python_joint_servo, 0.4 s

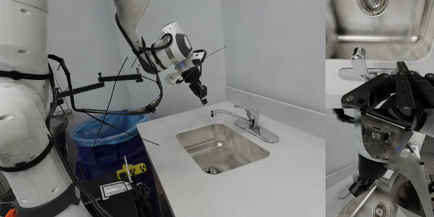R joints 5 18 25 -121 -38 150 59, 564 302 171, 33 -1 -95, 1 100 -1, 0. Camera 190 -454 441, 23 92 -31, 94 -29 -16
arm.servo_j([0.084, 0.314, 0.440, -2.109, -0.660, 2.614, 1.038])
arm.gripper.move(0.000)

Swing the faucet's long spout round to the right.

arm.servo_j([0.113, 0.454, 0.360, -2.026, -0.763, 2.683, 1.098])
